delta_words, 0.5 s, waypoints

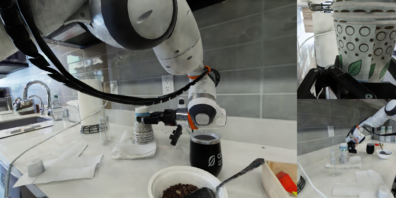R -42 143 667, -93 0 36, -36 -1 -93, 73. Camera 268, -1 9 100, 100 6 0

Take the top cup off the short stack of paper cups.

R up 59 away 5 tipaway 0 close 1
